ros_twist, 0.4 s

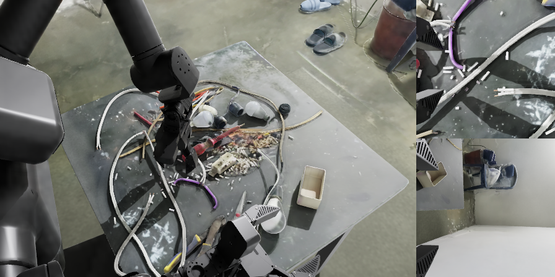R 476 -225 232, 94 16 -29, 16 -99 -2, 108. L 342 145 37, -1 0 -100, -77 63 1, 63. Camera 183 -428 897, 26 57 -78, 92 -40 1

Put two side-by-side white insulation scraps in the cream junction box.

right_twist: {linear: {x: 0.000, y: 0.000, z: 0.000}, angular: {x: 0.00, y: 0.00, z: 0.00}}
right_gripper: {position: 0.108}
left_twist: {linear: {x: 0.000, y: 0.001, z: -0.018}, angular: {x: -0.01, y: -0.01, z: 0.00}}
left_gripper: {position: 0.044}
